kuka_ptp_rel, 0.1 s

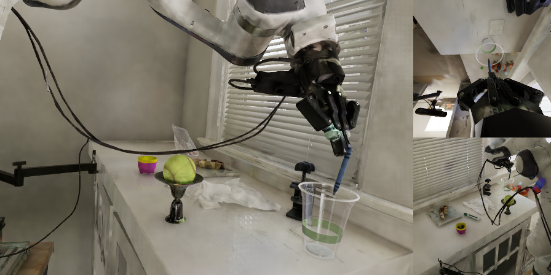R joints -1 15 -10 -92 -28 114 81, 652 -228 184, 6 -50 -87, 99 16 -2, 6. Camera 317 -591 241, 29 95 -13, 96 -28 9

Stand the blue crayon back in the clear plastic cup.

PTP_REL {A1 0.01, A2 0.56, A3 -0.24, A4 -1.23, A5 -0.33, A6 1.67, A7 0.78}
GRIP(0.2)
